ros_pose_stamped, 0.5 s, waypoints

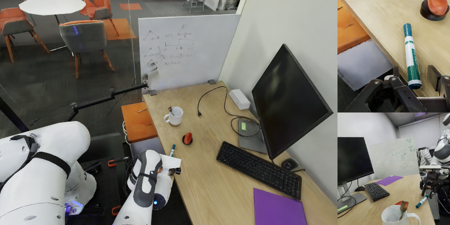R 435 66 18, 43 67 -61, 84 -54 1, 48. Camera 230 -324 892, 27 62 -74, 95 -31 8
pose: {position: {x: 0.4355, y: 0.0660, z: 0.0182}, orientation: {x: -0.784, y: -0.433, z: -0.391, w: 0.211}}
gripper: {position: 0.0481}

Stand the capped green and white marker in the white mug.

pose: {position: {x: 0.4357, y: 0.0657, z: 0.0187}, orientation: {x: -0.786, y: -0.430, z: -0.389, w: 0.212}}
gripper: {position: 0.0077}
